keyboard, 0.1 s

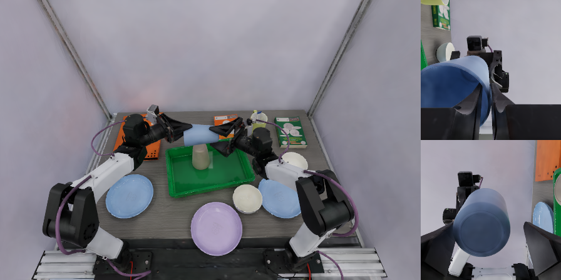R 2 629 517, -81 2 59, 1 100 -3, 86. L -91 580 524, 81 6 58, 7 -100 0, 7. Camera 882, -1 78 62, 100 2 0

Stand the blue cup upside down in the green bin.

R> d1 x41 L> x7
